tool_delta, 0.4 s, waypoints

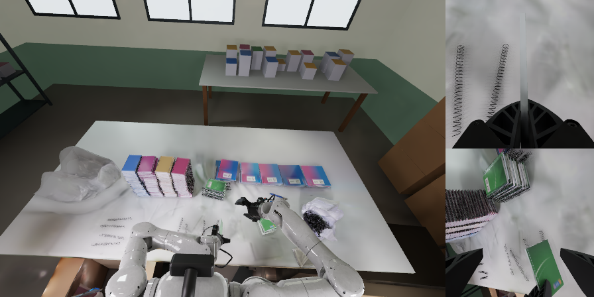R 132 980 463, -60 71 38, 60 71 -38, 88. L 20 1115 363, 20 86 48, 98 -18 -9, 6. Camera 1206, 2 72 69, 100 -3 0

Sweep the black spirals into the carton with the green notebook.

R500500500500500500501 L497499507500500500497
